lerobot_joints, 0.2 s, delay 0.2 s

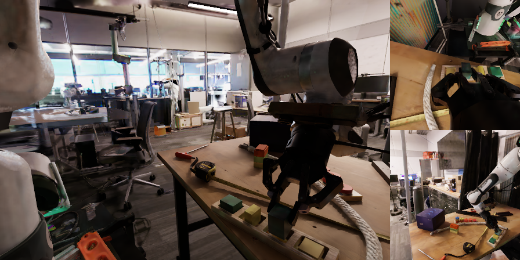R joints -39 30 24 -112 -23 92 -5, 372 -174 43, -73 -3 -68, -5 100 0, 27. Camera 71 -308 258, 62 75 -21, 77 -64 -3
{"j1.pos": -39.1, "j2.pos": 29.8, "j3.pos": 24.4, "j4.pos": -112.3, "j5.pos": -23.3, "j6.pos": 91.8, "j7.pos": -4.9, "grip.pos": 32}

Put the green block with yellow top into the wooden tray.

{"j1.pos": -39.4, "j2.pos": 28.9, "j3.pos": 24.5, "j4.pos": -113.6, "j5.pos": -23.2, "j6.pos": 92.5, "j7.pos": -4.6, "grip.pos": 0}
